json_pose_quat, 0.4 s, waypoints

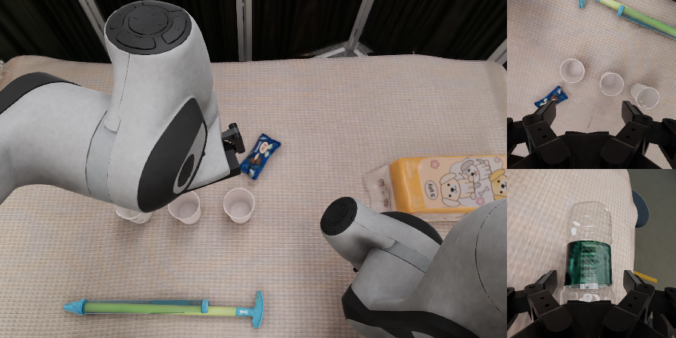R 227 -340 45, -25 -62 -74, -87 -20 46, 81. L 373 83 281, 0 0 -100, -41 91 0, 80. Camera 158 -18 852, 36 3 -93, 7 -100 0
{"right": {"position": [0.227, -0.340, 0.045], "rotation": [0.351, 0.770, -0.527, 0.079], "gripper": 0.081}, "left": {"position": [0.373, 0.083, 0.281], "rotation": [0.001, -0.208, 0.978, 0.000], "gripper": 0.080}}

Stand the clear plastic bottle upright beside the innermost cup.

{"right": {"position": [0.227, -0.347, 0.037], "rotation": [0.350, 0.770, -0.527, 0.081], "gripper": 0.080}, "left": {"rotation": [0.002, -0.208, 0.978, 0.000]}}
